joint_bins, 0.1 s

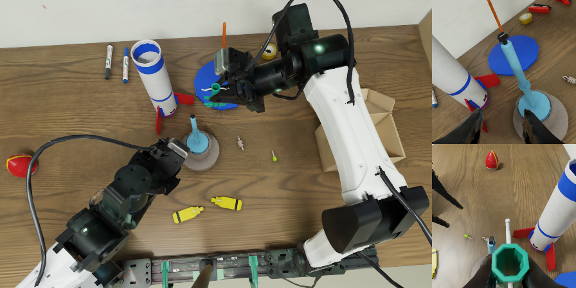R joints 11 101 105 -71 -58 -69, 347 -42 327, 4 87 -50, 100 -1 8, 17. L joints -45 51 39 -13 -16 15, 266 63 248, 82 -39 -42, -55 -76 -36, 27. Camera 54 -25 835, 34 -2 -94, -7 -100 0

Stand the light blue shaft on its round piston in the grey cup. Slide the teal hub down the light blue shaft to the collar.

133 130 133 129 130 135 0 128 128 128 128 128 128 74
